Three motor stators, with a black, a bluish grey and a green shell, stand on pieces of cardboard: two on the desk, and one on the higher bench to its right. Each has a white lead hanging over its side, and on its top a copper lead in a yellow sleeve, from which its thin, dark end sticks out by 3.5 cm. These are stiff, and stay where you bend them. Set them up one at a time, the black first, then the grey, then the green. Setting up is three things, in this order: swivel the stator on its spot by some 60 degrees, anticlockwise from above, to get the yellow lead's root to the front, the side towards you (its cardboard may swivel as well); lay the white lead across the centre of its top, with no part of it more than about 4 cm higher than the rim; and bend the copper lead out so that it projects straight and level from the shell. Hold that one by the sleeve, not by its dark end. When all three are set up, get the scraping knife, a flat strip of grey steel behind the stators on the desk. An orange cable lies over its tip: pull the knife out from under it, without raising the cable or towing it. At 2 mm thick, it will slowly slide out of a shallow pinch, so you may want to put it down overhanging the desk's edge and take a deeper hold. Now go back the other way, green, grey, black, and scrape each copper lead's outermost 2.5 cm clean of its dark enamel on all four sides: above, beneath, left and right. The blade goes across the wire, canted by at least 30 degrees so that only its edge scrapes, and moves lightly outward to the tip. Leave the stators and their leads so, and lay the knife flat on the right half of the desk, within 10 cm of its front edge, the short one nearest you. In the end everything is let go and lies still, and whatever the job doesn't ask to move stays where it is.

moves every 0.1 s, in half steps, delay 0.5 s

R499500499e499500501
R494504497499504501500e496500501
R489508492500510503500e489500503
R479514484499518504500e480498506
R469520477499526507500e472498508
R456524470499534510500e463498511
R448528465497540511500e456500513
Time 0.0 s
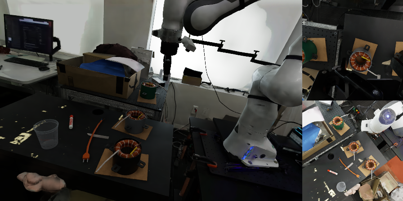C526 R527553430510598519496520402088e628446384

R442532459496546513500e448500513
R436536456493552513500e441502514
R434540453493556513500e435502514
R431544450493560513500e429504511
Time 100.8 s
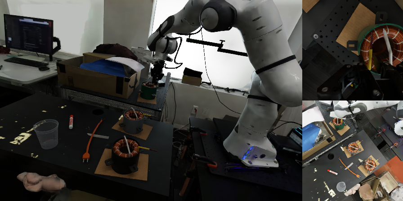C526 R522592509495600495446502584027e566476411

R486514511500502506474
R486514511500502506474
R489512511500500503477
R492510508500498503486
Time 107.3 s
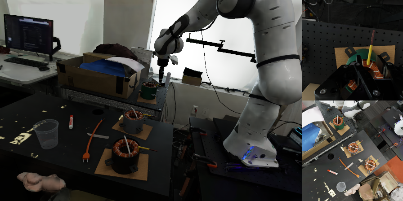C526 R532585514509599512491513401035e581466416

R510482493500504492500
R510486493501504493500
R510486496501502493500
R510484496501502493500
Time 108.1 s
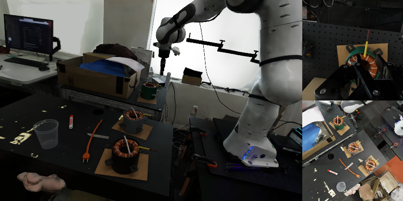C526 R533572513511599511491512401035e585462413

hold
hold
hold
hold
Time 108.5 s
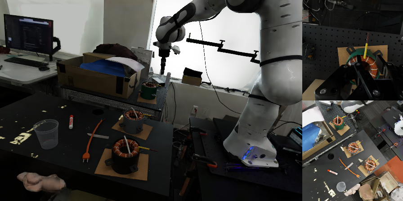C526 R533571513514598511491513401035e585461412

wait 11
R499516499500502506492
R500528497501504510492
R500552500504508518494
R499570499506512528500
R499584499506514534500
R501588499506512534500
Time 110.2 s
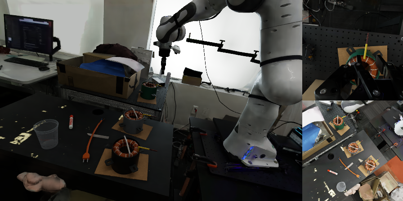C526 R534571513514598511491513401034e585461412

R501576501506510528500
R500564506506508523500
R496554510506504517500
R493548513504502513500
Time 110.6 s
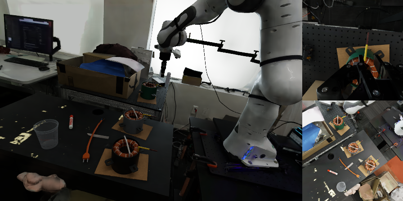C526 R534578512508599513487514402027e585461413

R493544516504502510500
R493542518503502508500
R493534518503502506500
R494530520
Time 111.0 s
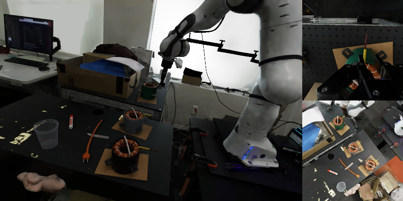C526 R535589511497599514480514403027e586462415

R494520520
R491512520
R491508520
R491506520503500506500
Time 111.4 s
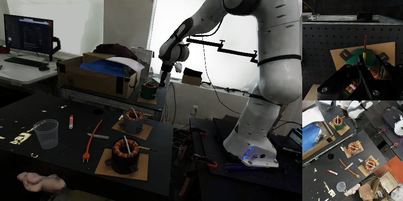C526 R535594511494599515479513403027e584464417

R491506520503500506474
R493506521503500506474
R496506518503500503476
R494506514501500501486
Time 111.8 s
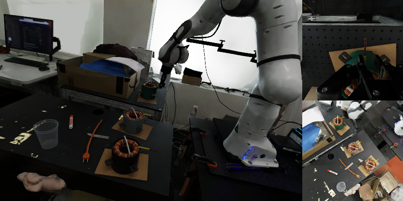C526 R535596511494599515479513403027e583465417

R494506506500500500494
R494506503500500500495
R494506503500500500495
R494506503
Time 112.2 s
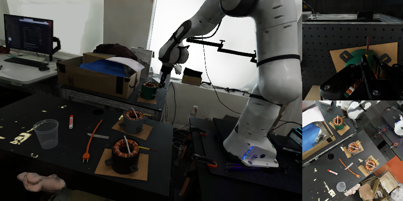C526 R535596512492598516478514403011e583465418

R494506503
R494506503
R494504503
R494504503500502494495
R494502503499504487495
R496500501497506477495
R497496500496508467495
R497494500496510462495
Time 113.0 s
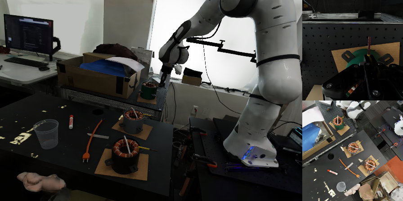C526 R535597513492598516478514403006e583465418

R497494500494512460495
R497496500496512462495
R497496500497510466495
R496498501500508475521
R496500501503506483521
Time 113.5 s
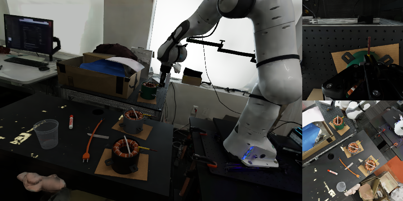C526 R535596513500599514478514403006e581467418

R496500501503504489520
R506496500503504489510
R511478500501506490500
R513464499503506492500
